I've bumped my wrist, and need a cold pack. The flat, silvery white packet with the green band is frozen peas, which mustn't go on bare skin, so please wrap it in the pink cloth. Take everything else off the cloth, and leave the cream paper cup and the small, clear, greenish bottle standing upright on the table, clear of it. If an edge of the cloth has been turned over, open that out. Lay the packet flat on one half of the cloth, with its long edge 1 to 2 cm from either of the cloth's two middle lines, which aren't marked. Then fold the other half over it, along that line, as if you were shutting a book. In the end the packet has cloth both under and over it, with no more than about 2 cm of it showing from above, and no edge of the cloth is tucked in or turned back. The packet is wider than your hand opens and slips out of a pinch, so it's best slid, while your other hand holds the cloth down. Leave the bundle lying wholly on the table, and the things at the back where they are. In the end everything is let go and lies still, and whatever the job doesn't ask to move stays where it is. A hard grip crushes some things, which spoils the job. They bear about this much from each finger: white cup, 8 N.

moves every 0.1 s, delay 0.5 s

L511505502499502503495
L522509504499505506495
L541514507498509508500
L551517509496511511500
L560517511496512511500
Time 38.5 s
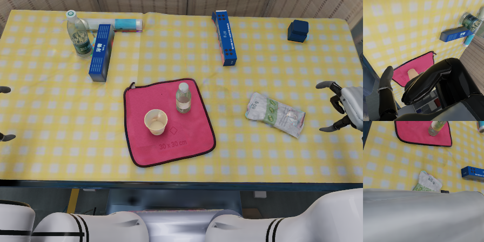C567 R600656327444578527491461592104e619579253 L394656320543578546493452588104e384585247

L560516511496512511500
L562515511496513511500
L561514511496513512500
L563514511496512512500
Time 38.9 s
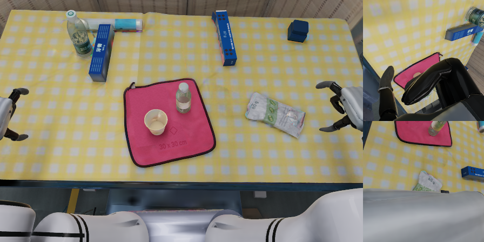C567 R600656327444578527491461592104e619579253 L405660322536584541507454589101e385588250

L562515511496512512500
L560516510495512510500
L556516509495511510500
L548514507496509508500
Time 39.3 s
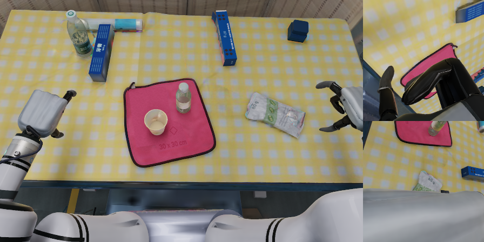C567 R600656327444578527491461592104e619579253 L429667325525592531531463587101e386593258

L541512505497508506500
L528509504498505505500
L520507503498504503500
L509503502
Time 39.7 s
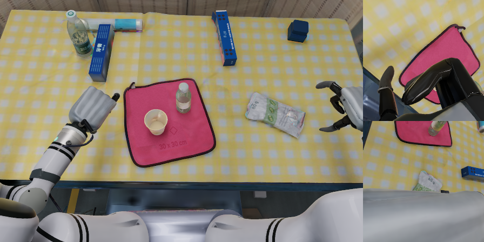C567 R600656327444578527491461592104e619579253 L450673329512596524550473583101e391600269

L503501501
hold
hold
hold
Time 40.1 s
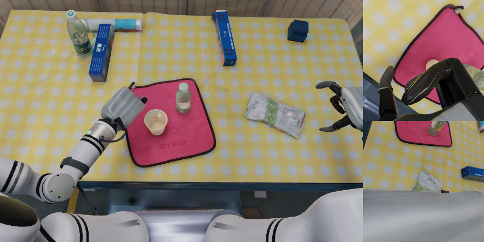C567 R600656327444578527491461592104e619579253 L466678331503598519561483577101e399607279

hold
L511508502500502503500
L520515504499505506500
L529519504498507507500
L530521505498507508500
L529521503497507507500
L523520503497506506500
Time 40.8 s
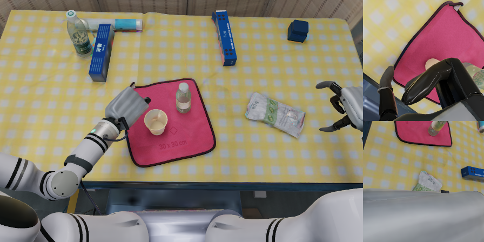C567 R600656327444578527491461592104e619579253 L468679331502598518563485576101e400607281

L515519502498504504500
L510519501499502502500
L505516500
L503512499
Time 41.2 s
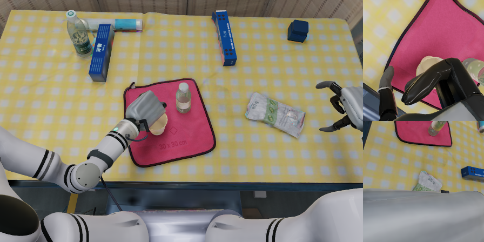C567 R600656327444578527491461592104e619579253 L479687333491598517571494570101e410612288

L501506499
L500502499
hold
hold
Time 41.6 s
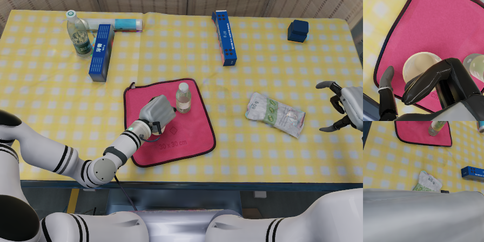C567 R600656327444578527491461592104e619579253 L484695334487598515575500567101e417616291

L500501499500500500495
L500501499500500500495
L499500499500500500495
L499500500500500500495
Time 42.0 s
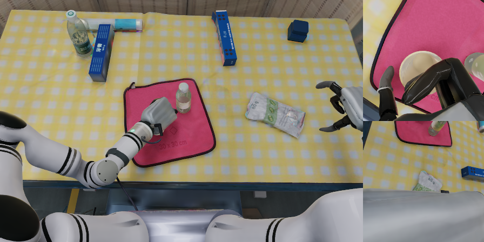C567 R600656327444578527491461592104e619579253 L485697334487598516575500566101e419617291

L499500500500500500495
L499500500500500500495
L500500500500500500495
L500500500500500500495
L500500500500500500495
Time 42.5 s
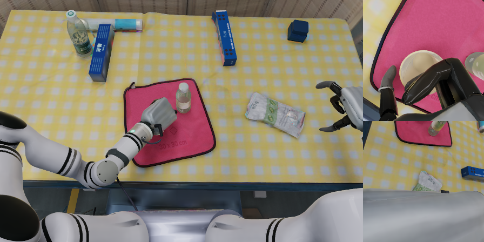C567 R600656327444578527491461592104e619579253 L485697334487598515575500566093e419617291

L500500500500500500495
L500500500500500500495
L500500500500500500495
L500500500500500500495
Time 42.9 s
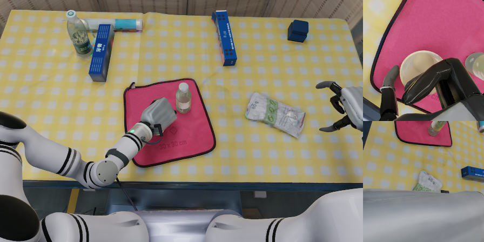C567 R600656327444578527491461592104e619579253 L485697334487598515575500566084e418617291

L500500500500500500495
hold
hold
hold
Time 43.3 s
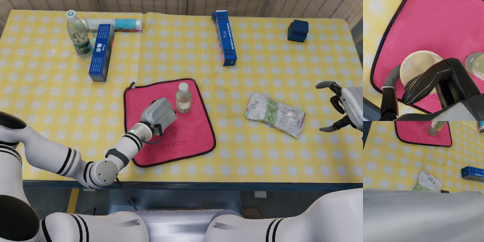C567 R600656327444578527491461592104e619579253 L485697334487598515575500566075e418617291

hold
hold
hold
hold
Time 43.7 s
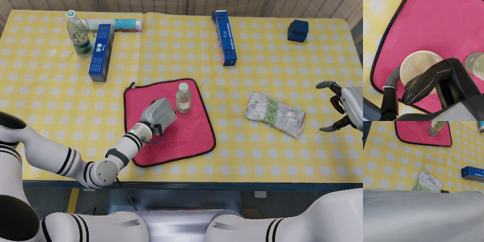C567 R600656327444578527491461592104e619579253 L485697334487598515575500566068e418617291

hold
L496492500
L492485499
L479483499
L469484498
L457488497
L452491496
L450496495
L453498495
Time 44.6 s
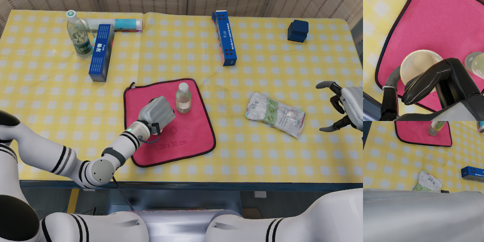C567 R600656327444578527491461592104e619579253 L483693333487598515575499566068e415614291

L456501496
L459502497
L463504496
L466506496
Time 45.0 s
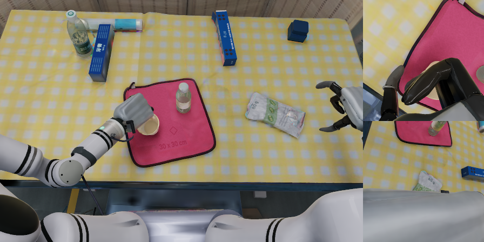C567 R600656327444578527491461592104e619579253 L466689332488598515575499567068e404604287

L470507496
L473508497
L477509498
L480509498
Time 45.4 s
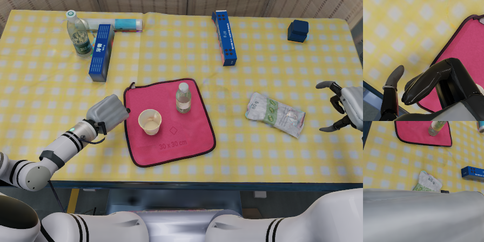C567 R600656327444578527491461592104e619579253 L449689331488598515575499567068e396597281

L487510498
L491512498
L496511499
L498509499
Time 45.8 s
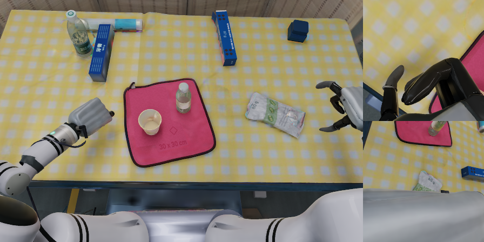C567 R600656327444578527491461592104e619579253 L438692330488598515575499566068e394595277

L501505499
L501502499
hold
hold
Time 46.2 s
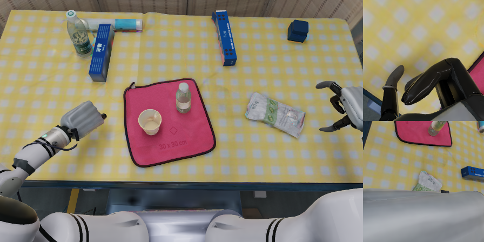C567 R600656327444578527491461592104e619579253 L431697330487598515575500566068e394598276

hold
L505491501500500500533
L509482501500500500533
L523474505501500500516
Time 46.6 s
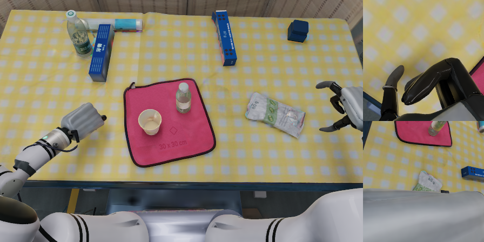C567 R600656327444578527491461592104e619579253 L430698329487598515575500566068e394599276

L535472507500500500505
L544476507
L542482507
L538489504
L534493503
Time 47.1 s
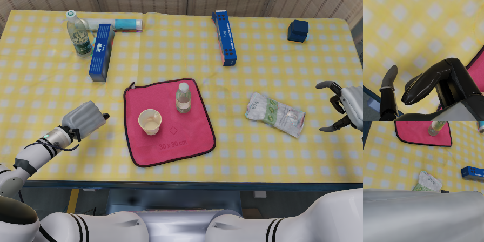C567 R600656327444578527491461592104e619579253 L433695329487598515575500566091e393597276

L524496503
L519498502
L509499501
L505499500
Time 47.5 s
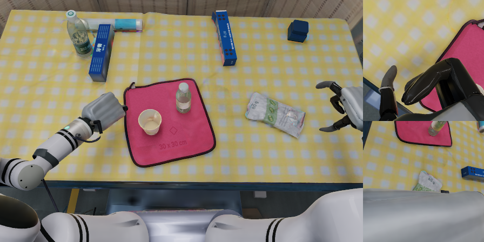C567 R600656327444578527491461592104e619579253 L448685331486598516575500566093e395593280

hold
hold
L502499501
L502499501
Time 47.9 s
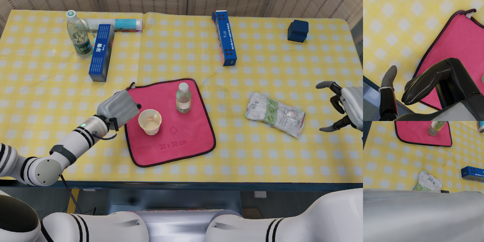C567 R600656327444578527491461592104e619579253 L459684332486598515575500566093e398596284

hold
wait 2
L512505501
L524509503
L534511503
